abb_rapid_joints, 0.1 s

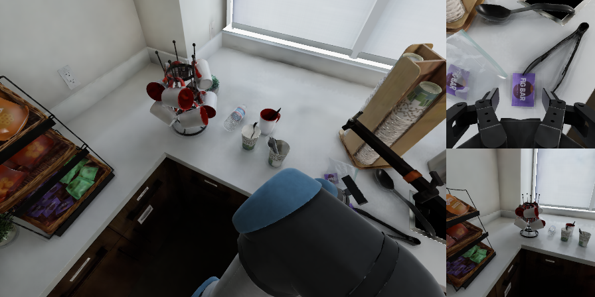R joints -257 -69 131 -191 -109 23, 182 -533 81, -18 -65 -74, -96 27 -1, 58. Camera 147 4 817, 52 -30 -80, -49 -87 0
MoveAbsJ [-256.6,-68.6,130.8,-190.6,-109.0,22.7], vmax, fine, tool0;
g_MoveTo 57.9;

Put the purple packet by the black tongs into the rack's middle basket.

MoveAbsJ [-256.7,-68.2,130.8,-190.5,-109.3,23.2], vmax, fine, tool0;
g_MoveTo 58.4;
